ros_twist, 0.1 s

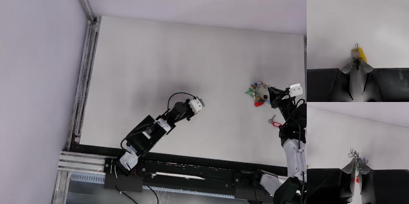R 400 -304 206, 91 34 -22, 35 -94 -1, 1. L 330 -8 24, 53 -76 -38, -82 -57 -1, 7. Camera 11 173 1369, 23 3 -97, 11 -99 0

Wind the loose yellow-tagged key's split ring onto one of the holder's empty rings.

right_twist: {linear: {x: 0.000, y: 0.000, z: 0.000}, angular: {x: 0.00, y: 0.00, z: 0.00}}
right_gripper: {position: 0.000}
left_twist: {linear: {x: 0.000, y: 0.000, z: 0.000}, angular: {x: -0.03, y: 0.02, z: 0.04}}
left_gripper: {position: 0.006}
